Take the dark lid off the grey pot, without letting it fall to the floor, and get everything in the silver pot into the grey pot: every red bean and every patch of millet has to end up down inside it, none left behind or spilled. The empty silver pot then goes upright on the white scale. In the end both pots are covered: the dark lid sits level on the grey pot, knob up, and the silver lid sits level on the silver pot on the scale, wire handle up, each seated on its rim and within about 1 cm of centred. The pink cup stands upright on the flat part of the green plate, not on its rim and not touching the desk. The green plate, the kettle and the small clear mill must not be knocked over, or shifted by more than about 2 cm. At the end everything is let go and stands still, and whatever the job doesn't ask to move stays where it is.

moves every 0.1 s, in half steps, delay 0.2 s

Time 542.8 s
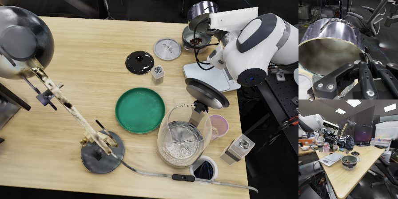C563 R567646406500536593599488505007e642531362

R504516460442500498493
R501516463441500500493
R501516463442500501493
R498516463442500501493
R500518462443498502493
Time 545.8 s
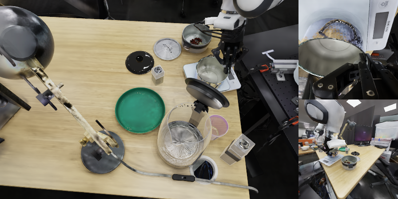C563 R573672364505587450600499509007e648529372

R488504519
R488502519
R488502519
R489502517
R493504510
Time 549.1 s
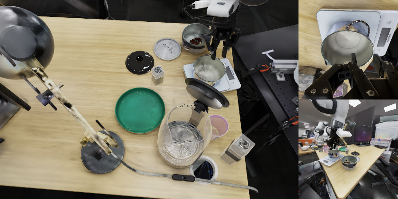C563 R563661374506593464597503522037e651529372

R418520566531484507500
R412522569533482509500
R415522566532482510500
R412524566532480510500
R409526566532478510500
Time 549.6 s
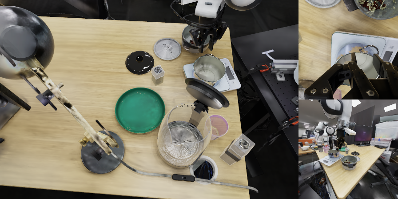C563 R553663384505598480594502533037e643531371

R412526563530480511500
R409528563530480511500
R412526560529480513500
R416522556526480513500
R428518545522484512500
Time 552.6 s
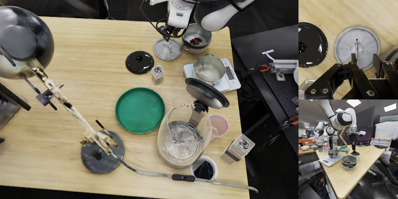C563 R523671407490598515583500556037e621541367

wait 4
R492520503499494499500
R485538505499490499500
R482542508500490500500
R483550509500492500500
R486548506500492500500
R489544503499494499500
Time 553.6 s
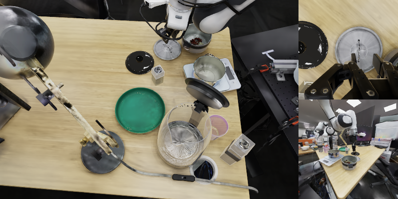C563 R522675407490598515582500557037e619543368

R489538500
R492530500
R492526500
R493524499
R494524497
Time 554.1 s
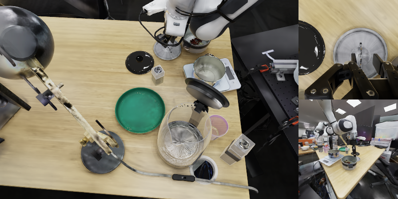C563 R522682408491598515581498559037e615546368

R497524497
R497518497
R496512499
R496508499
R494504497
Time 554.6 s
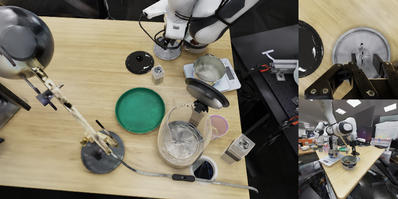C563 R522685408491598515581498559037e613548368

R494504497
R494504497
R496504499
R497504500
hold
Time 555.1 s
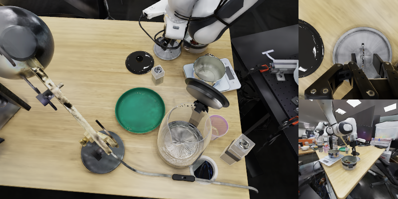C563 R522686408490598514580499559037e613548368

hold
hold
hold
hold
R500498500500500500463
R501498501500500500463
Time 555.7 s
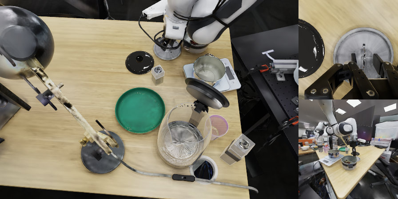C563 R521686408490599514580500560037e612549368

R501498501500500500465
R501500501500500500474
R503500500500500500484
R501500499500500500492
R501500499
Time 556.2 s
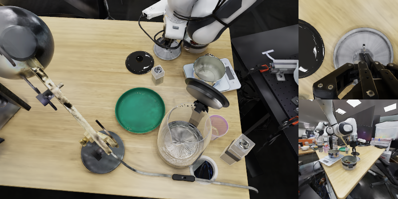C563 R521686408490599514580500560006e612549368

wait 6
R492472503
R479446508
R484404488
R499368466497500497496
R530356438497500494496
R560356417497502494496
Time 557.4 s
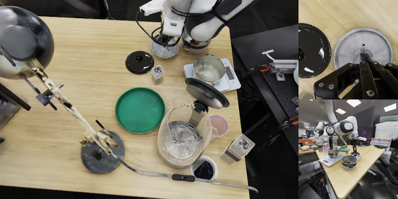C563 R518681407488598513580501560004e614547368

R583388416497504494496
R601420422498506493496
R608446433498506493496
R593464455500506492496
R592474457501506493496
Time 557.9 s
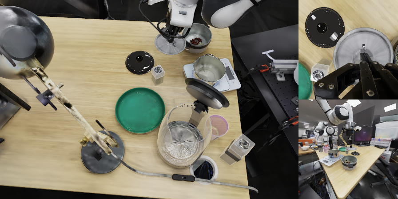C563 R523660393488599510579503561004e630536367

R591480454501506493496
R597482445500506494496
R584484453500504494496
R586486451500504494496
R587490450500506494496
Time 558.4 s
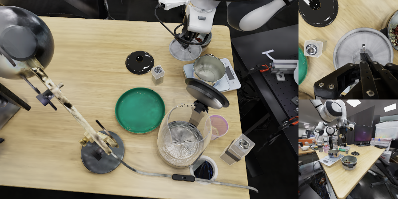C563 R536658383491599509580502560004e641531367

R594494445500506494496
R576494459501504496496
R569498463501504496496
R562502470501504496496
R558506472501504496496
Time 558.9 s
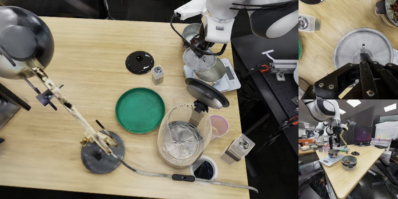C563 R547658373493600507581502559004e650529368

R551506474503504497496
R539502481
R528504490
R520506496
R514510499
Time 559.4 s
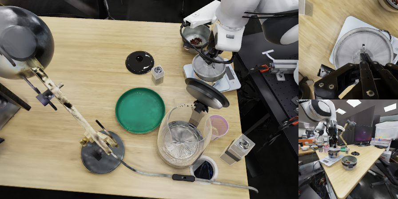C563 R555661368496600506581500559004e654528369

R511512500
R508514500
R507518498
R506516500
R503514500
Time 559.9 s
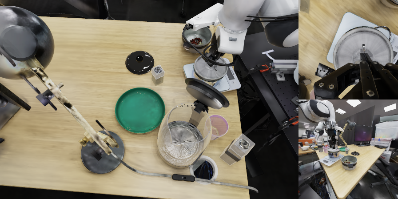C563 R557663367495600506581500559004e654528369

R501510501
R501506501
R501504501
hold
hold
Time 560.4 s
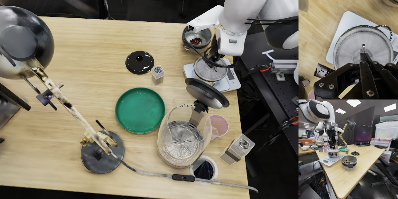C563 R557665367495600506581500559004e653528368

hold
hold
hold
hold
hold
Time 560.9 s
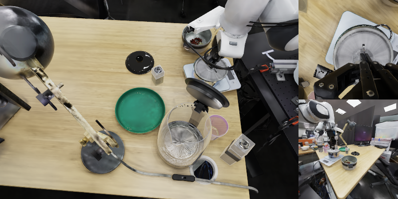C563 R557665367495600508582500558004e653528368

hold
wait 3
R494502503
R490504507
R490504507
R489504509
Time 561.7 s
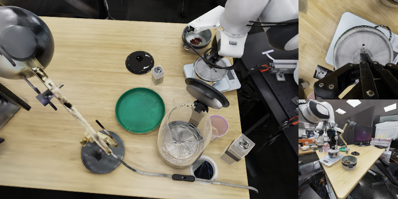C563 R557665367495600508582500557004e653528368

R489502509
R488502508
R488502508
R489502506
R492502506
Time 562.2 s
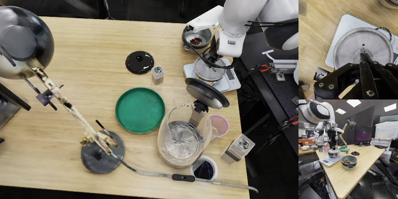C563 R557666369494600508582500557004e652528368

R492500506
R493500505
R493500505
R494500503
hold
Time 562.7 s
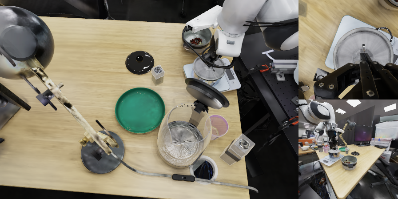C563 R556666369494600508582500557003e651528368

hold
hold
hold
R504500498
R504500498
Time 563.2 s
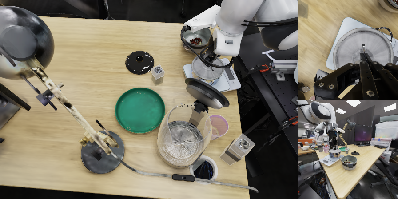C563 R555666370494600508581500558003e651529368

R504500498
R504500498
R504500498
R504500498
R504500498
R504500498
R504500498
R504500498
R504500498
R504500498
R504500498
R504500498
hold
R503500497500502500519
R501500499501502501519
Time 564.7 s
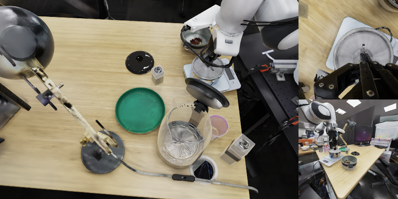C563 R555666370495600508582500558003e651529368

R501500499501502501518
R497498500501502501509
R496496502
R496496502
R496496502
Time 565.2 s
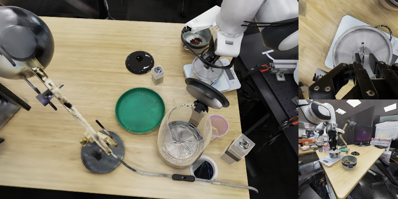C563 R556666369496600508582499558023e651529368

R496496502
R496496502
R496496502
R496496502
R496496502
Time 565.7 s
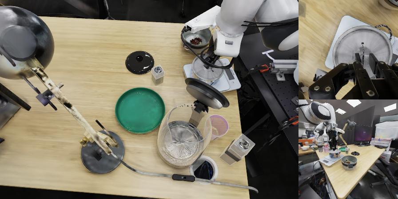C563 R556666369496600508582499557023e651529368

hold
hold
hold
hold
hold
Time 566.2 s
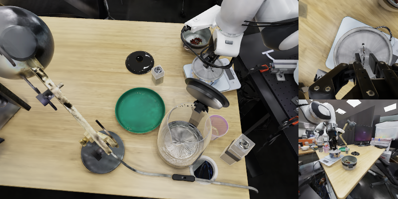C563 R555666369495600508582499557023e651528368

R492474503499506501536
R483448506497510500536
R457454515497520497534
R434468524496526496525
R419492529494532495517
R409516531494534495508
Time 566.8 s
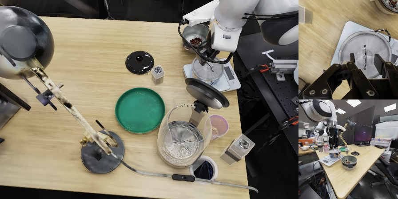C563 R552660370494599509585501553046e651528368

R404532531495532493500
R399542530494532492500
R422538520495524493500
R420538522495522493500
R417536522495524493500
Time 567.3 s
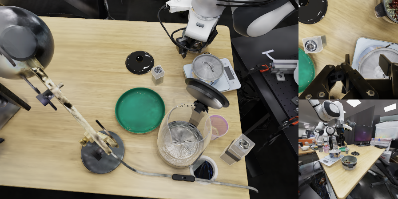C563 R537659376495600507593502536058e641531366

R408536524493528493500
R426532519494522495500
R420536519494522495500
R416538518493524496500
R405538521493526496500
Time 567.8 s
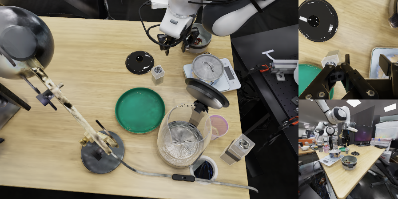C563 R524662381497600506598501522058e627538364

R424536514493520496500
R420536516493520496500
R418536512491522495500
R416534512490522496500
R423534510491520498500
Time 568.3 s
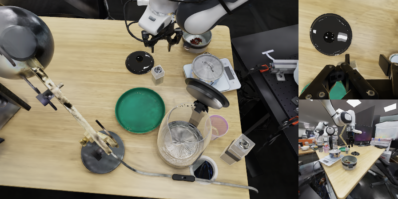C563 R511665385498600505600501509058e617545364

R432532508491516498500
R441530505493514496500
R449526502491512498500
R455524499493510499500
R462524497493508499500
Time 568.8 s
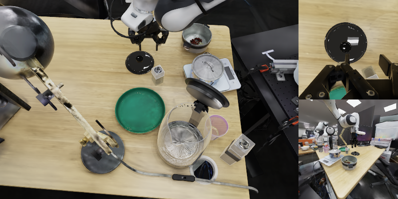C563 R500667389499600504600501498058e608553365

R467524494491506498500
R470522494491506498500
R472522496491506498500
R472522496491506498500
R479522494493504499500
